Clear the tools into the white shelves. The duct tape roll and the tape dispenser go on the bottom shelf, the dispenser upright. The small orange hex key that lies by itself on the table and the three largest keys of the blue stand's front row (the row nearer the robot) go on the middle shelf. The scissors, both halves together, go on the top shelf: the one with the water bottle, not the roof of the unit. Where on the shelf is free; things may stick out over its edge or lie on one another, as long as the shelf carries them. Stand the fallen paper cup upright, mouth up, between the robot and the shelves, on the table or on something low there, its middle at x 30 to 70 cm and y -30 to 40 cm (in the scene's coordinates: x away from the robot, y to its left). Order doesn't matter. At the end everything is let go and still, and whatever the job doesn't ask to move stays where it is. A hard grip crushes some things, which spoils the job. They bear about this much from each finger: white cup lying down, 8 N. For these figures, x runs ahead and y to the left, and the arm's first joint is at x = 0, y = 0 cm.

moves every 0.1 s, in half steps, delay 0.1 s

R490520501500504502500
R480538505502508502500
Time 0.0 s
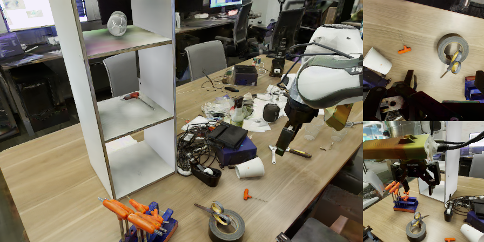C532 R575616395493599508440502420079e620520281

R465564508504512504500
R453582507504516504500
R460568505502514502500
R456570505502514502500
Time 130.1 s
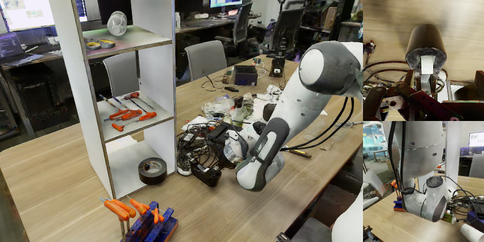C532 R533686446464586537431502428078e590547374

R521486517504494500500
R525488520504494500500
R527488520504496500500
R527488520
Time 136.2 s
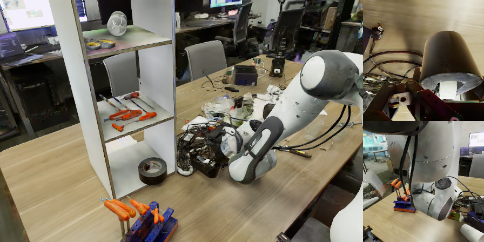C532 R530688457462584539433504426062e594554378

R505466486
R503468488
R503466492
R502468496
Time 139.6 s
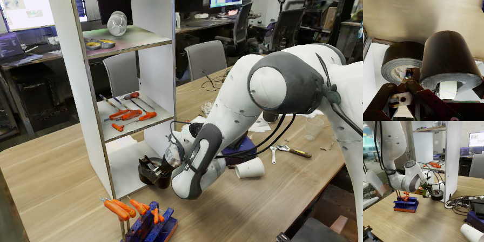C532 R477677430461585536434502425062e554545359

R422532521
R416538526
R411548534
R409554542
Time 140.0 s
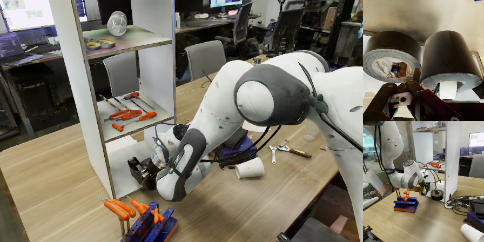C532 R464679430462585536434502425062e546550356

R417556544
R430562549504502500490
R444562550
R455560547
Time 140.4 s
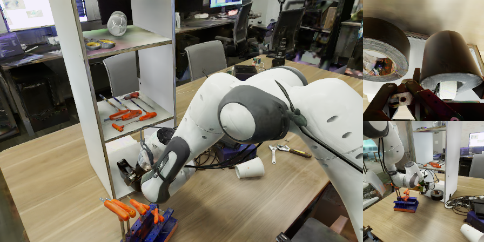C532 R455684433461585536434502425062e540557357

R465552542
R471548536
R476542528
R480538525
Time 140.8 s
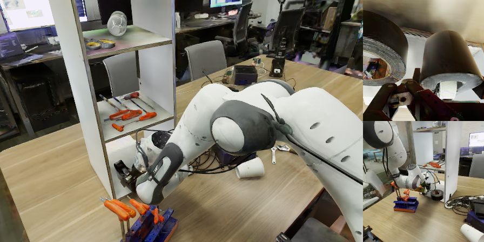C532 R450689437461585536433502425062e538565359

R485536521
R487532517
R491534515
R495534514
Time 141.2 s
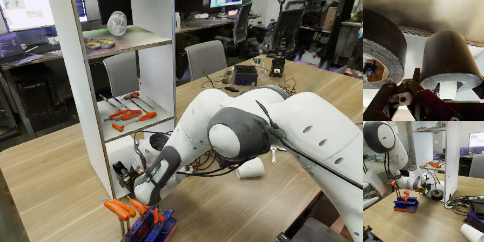C532 R448692438461584537433502425062e537569360

R497532512
R499528510
R499524510
R499518510504500498516
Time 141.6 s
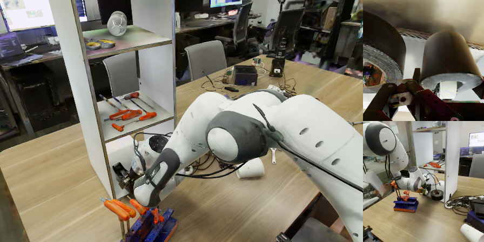C532 R448694439461585537433501425062e536571360

R499516510504500498516
R499516510504500498516
R502518506504500498511
R506526500
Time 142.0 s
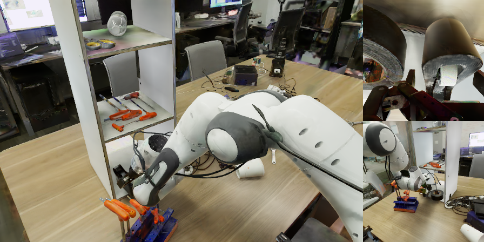C532 R447693440461584538433502426077e536571360

R506526498
R504520498
R502510502
R500502504
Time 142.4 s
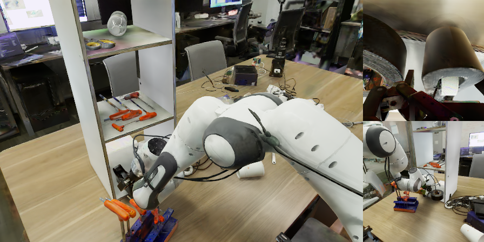C532 R448697439462584538433503426078e535573359

R500496504
R500494502
R500496500
hold
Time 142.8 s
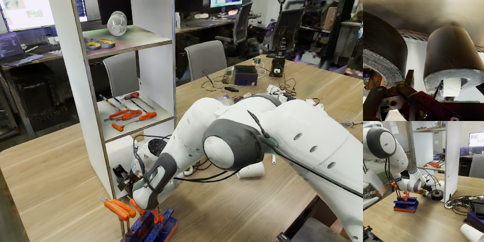C532 R447697440461584539433504426078e535574359

hold
hold
hold
hold
hold
R502498498
R502498498
R502498496
R502500496
R502498496
R502498496
R502498496
R502498496
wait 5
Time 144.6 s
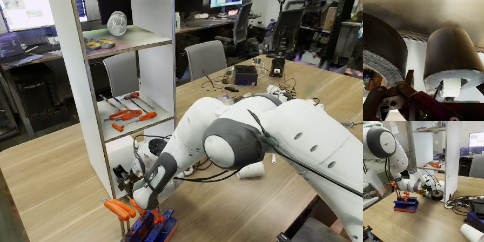C532 R447697440461584538433503426078e535574360

hold
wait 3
R504488498
R506474494
R519458491498502500500
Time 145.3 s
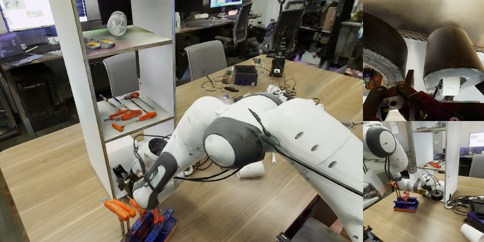C532 R448696440461584538433503426078e535572359

R529448490496504500500
R552444496494512500500
R572446501490520501500
R590460508488528501500
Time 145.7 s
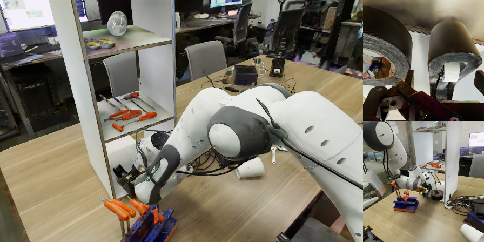C532 R451689440462584538432503427078e537566359

R601474515484534503500
R591484514484534503500
R591494518484536505500
R587498520484538505500
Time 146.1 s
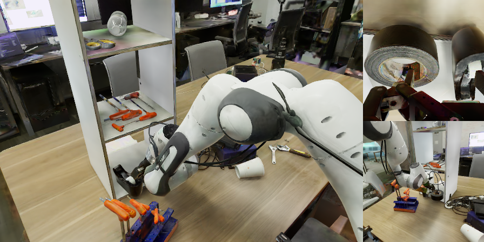C532 R465685443467586539423499436078e542558359

R583502522483538507500
R585502524481540507500
R589502524480542507500
R579502521481540507500
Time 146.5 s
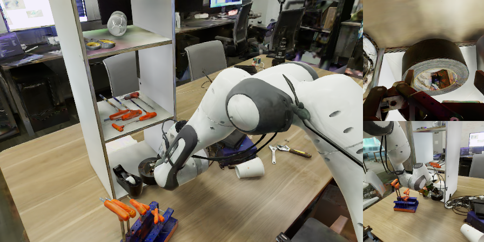C532 R478686447471588538414493450078e547555361

R579502519480542507500
R579502517478544506500
R563502512480538507500
R569500515480542507500
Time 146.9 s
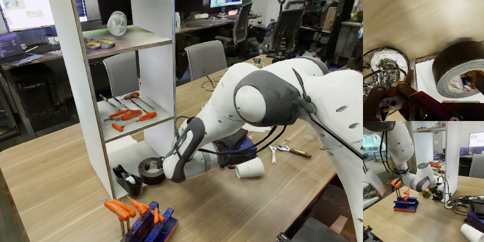C532 R491687450476590536406488467078e551553363

R573500517477544508500
R559500514481538507500
R567500517480540507500
R573500517479544509500
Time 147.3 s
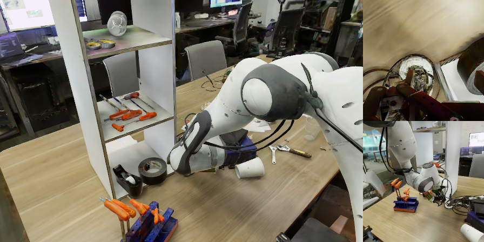C532 R502687453480592533402484485078e555551365

R559500514481538507500
R565500516480540507500
R569500519479544509500
R557498516481538507500
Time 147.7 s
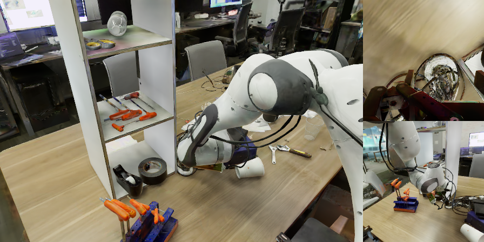C532 R513688455482594529402481503078e559549366

R565498520481542507500
R573500521479544509500
R561500520481538507500
R569500523481542507500e514498505
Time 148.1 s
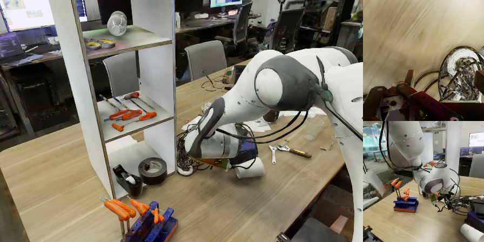C532 R523689457484596524405479522078e563548367

R574500527480546507500e512500507
R555498524484540505500
R556496526484542505500
R560496526481548507500
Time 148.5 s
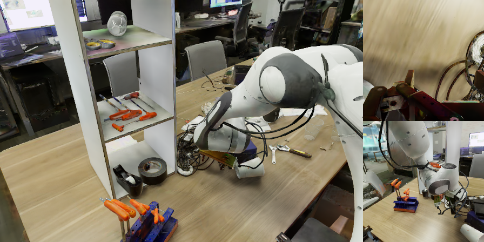C532 R535689459486597518411479540078e566547368

R566496525480554507500
R570494525478558506500
R567490523478558504500
R561488520480560505500
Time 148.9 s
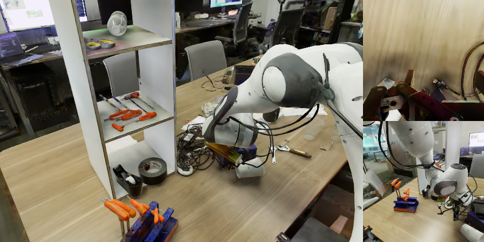C532 R545690460487598512423482561078e568547369

R555488518480560505500
R553488516480560505500
R551488516480558503500
R547488517482554503500
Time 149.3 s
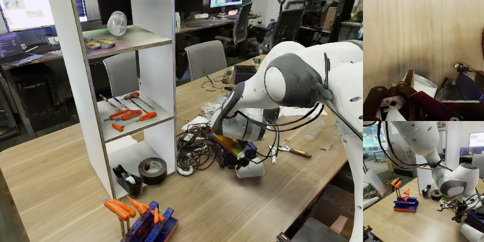C532 R555689460488599506442488581078e570547369

R535490516486544501500
R527490518488538501500
R521492517490534501500
R517494517490530501500
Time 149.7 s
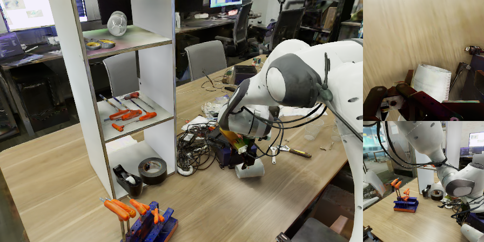C532 R562688460487599501459494591078e571546370

R517494519492528501500
R515494519492526499500
R517496521492524499500
R517496521492524499500
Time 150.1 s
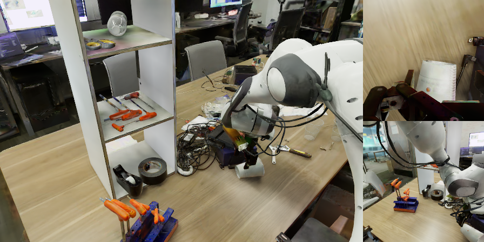C532 R565687459487599499468497595078e571546370

R513496521494520500500
R506498522496516500500
R500500522496512500500
R499500522498510500500
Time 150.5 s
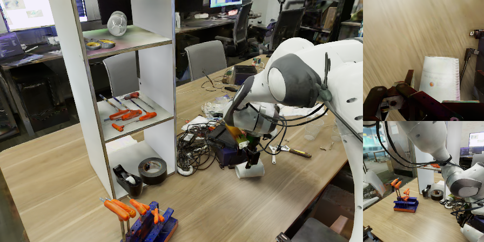C532 R567687459486599497474499597078e572546370

R499500522498510500500
R499500522498508500500
R499502520498506500500
R501506516
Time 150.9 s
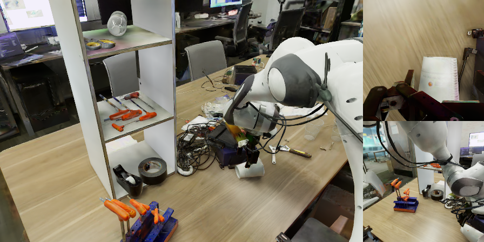C532 R567686460486599497477499597078e572547370

R501508510
R500510504
R500506500
hold
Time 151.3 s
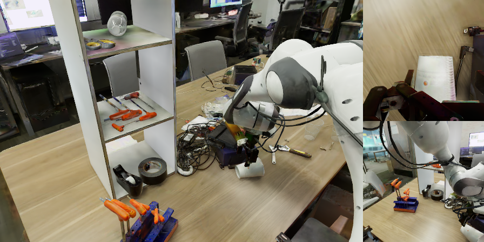C532 R567687462486599497478500598078e572548371

hold
R498494498
R498494498
R498496498
R500496498
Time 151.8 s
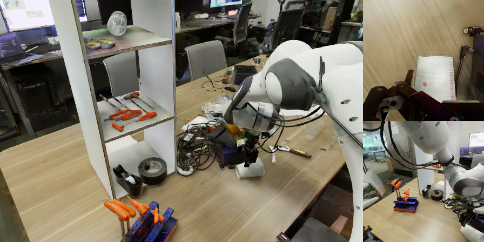C532 R567687462486599497478500597078e571549371

R500496498
R500496498
R500496496
R500496496
R500496496
R500496496
R500496496
R500496496
R500498496
R500500496
R500500496
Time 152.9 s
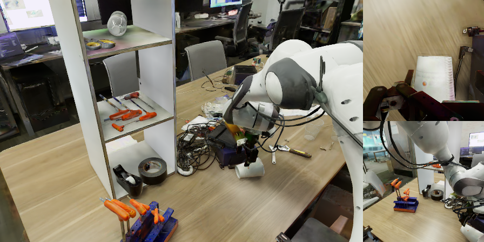C532 R567687462486599497478500598078e571548371

hold
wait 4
R498520498
R496538496
R494558494
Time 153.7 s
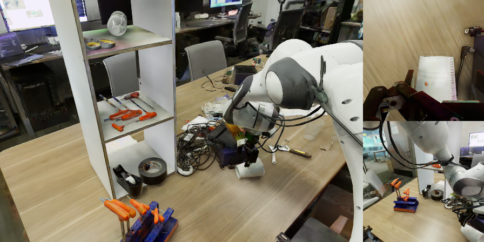C532 R567687461486599496478500598078e571548371

R494574498
R500586506
R505592510504498498500
R515582519
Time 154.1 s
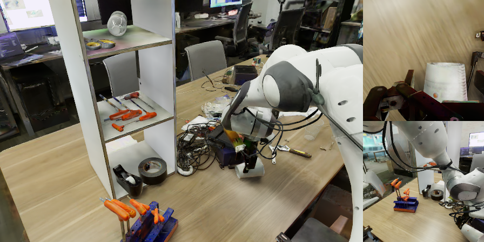C532 R566694458486599495479502598078e570551373

R522570526
R534554532
R544542535
R552532538
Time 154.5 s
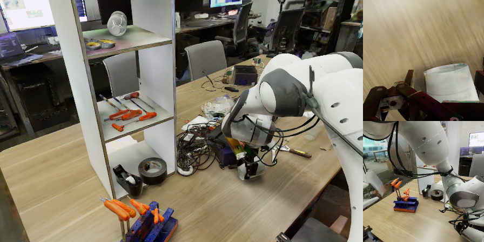C532 R569701458487599495479502598078e571556375

R554526538
R550524535
R546524533
R538526529
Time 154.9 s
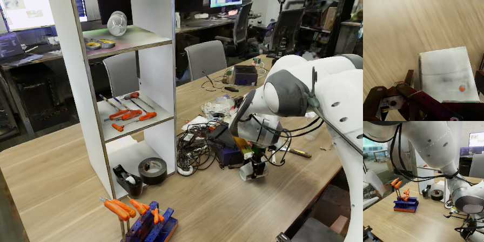C532 R578702461487599496480501598078e574557377

R532528526
R526528524
R522528524
R519528521
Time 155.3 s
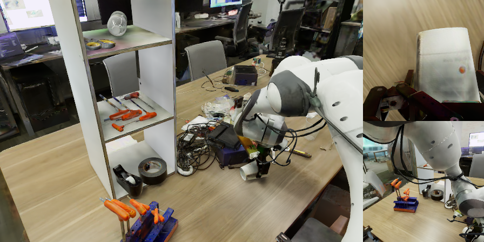C532 R583703462487599497480501598078e577558378

R517526521
R513516519500496500500
R511506517500496496500
R511496515501496490500
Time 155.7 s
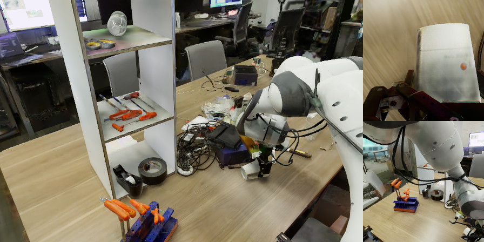C532 R585703463487599497480500598078e577559379

R513486513503496484500
R515476513504496474500
R517466511506498466500
R520464507509498459500
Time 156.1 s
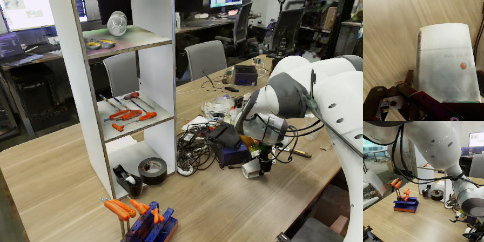C532 R586701465493600498479500598078e574558378

R522464503511500453500
R524466502512500449500
R524468504512500449500
R526474508513498451500
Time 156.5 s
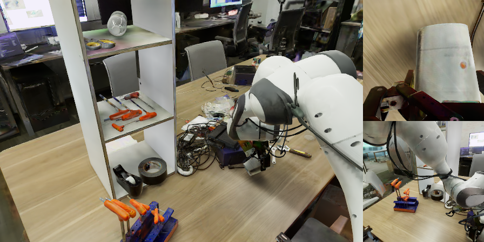C532 R588693464517599502479502598078e561557372

R527482512513498455500
R527490516513496459500
R527494518511496463500
R523500520508496472500
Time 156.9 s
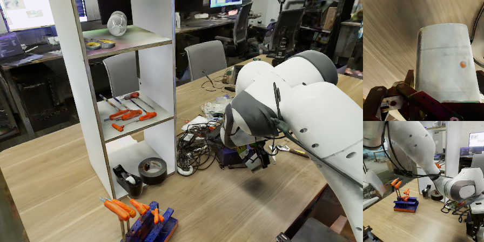C532 R590690464532595505480501598078e552558367

R517504521507496480500
R513508519505496486500
R513508519505494490500
R509506521505494492500
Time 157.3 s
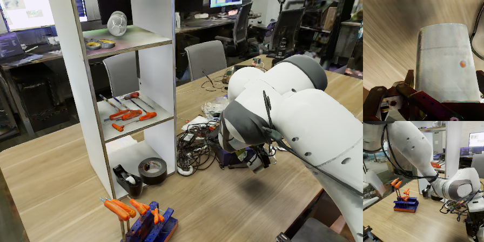C532 R591689464538592506480501598078e548560365

R507506520505494492500
R505508516502496494500
R501508514502498494500
R499506512
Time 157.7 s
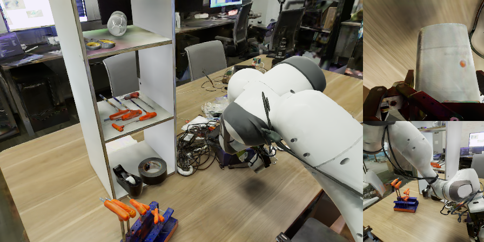C532 R592690465541591508479501598078e547561366

R499502510
R500500506
hold
hold
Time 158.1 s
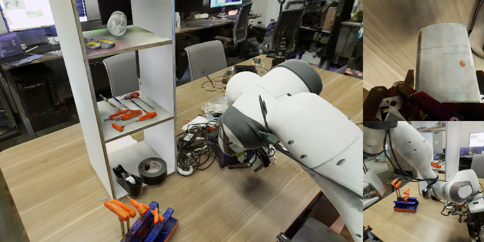C532 R592690466542590509478500598078e547563366

R498498496
R498498494
R498498494
R498498494
R498498494
R498498494
R500500494
R500500494
R500500494
R500498494
R498498496
